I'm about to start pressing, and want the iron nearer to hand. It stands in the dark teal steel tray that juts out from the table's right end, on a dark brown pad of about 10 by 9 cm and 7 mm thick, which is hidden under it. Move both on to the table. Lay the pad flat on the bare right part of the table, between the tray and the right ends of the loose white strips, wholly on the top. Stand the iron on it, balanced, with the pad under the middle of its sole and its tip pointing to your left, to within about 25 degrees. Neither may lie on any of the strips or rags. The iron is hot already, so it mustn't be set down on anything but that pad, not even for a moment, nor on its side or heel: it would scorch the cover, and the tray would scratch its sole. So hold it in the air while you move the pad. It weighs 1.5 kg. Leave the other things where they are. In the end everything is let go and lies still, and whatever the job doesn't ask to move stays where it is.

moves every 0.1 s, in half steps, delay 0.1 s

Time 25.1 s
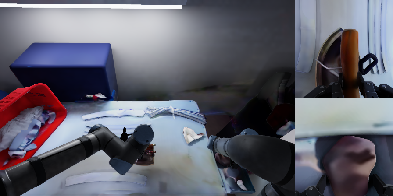C544 R635747358500600500501500600088 L493696351491595530495470595032

R502494502
R502496502
hold
hold
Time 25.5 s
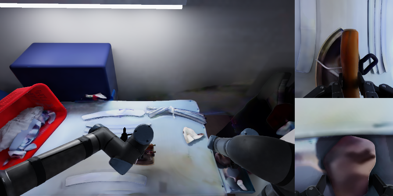C544 R635747358500600500501500600088 L493696351491595530495470595032

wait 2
R500498500
R500498498500500500491
R500496498500500500491
R500496498500500500485
R498496498500500500485
R498496500500500500486
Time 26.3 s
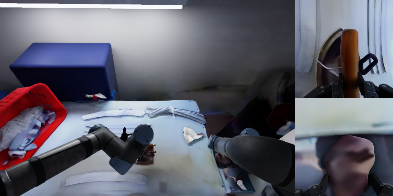C544 R635746358500600500501500600080 L493696351491595530495470595032

R498496500500500500489
R500498500500500500488
R500498500500500500489
R500494500500500500487
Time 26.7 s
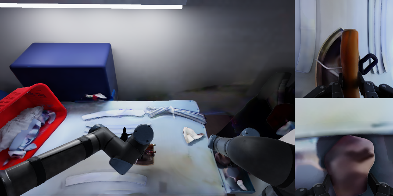C544 R635745358500600500501500600073 L493696351491595530495470595032

R502492500500500500487
R502476500
R502462500
R500440500
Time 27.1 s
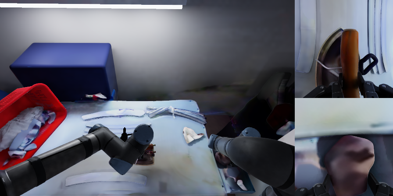C544 R635744358500600500501500600073 L493696351491595530495470595032

R498424500
R498436500
R498454500
R498472500
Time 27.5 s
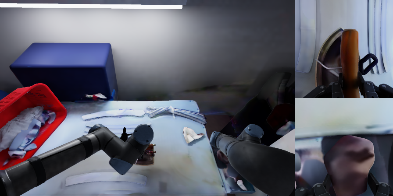C544 R636736358500600500502500600073 L493696351491595530495470595032

R498486500
R498494500
hold
R500504500
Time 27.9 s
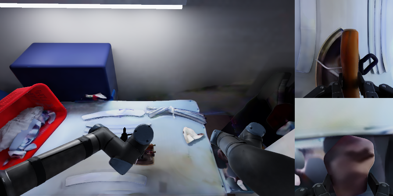C544 R635733358500600500501500600073 L493696351491595530495470595032

R500506500
R500506500
R500506500
R500506498
R500504498
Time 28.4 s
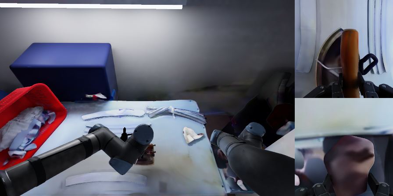C544 R635734358500600500501500600073 L493696351491595530495470595032

hold
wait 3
R487498505
R454498515
R404498531
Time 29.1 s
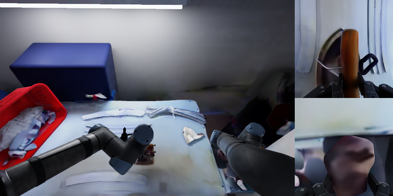C544 R635734358500600500501500600073 L493696351491595530495470595032

R346498542
R295500544
R254502533
R300502520
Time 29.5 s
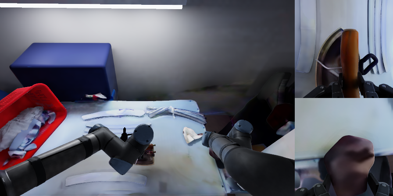C544 R619734362500600500501500600073 L493696351491595530495470595032

R290506503
R288508484
R284510470
R294512457
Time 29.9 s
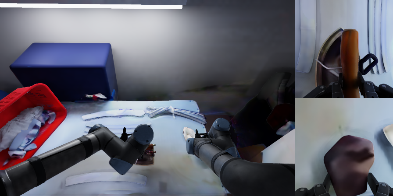C544 R593735364500600500501500600073 L493696351491595530495470595032

R322512452
R366510458
R413506469
R450504482
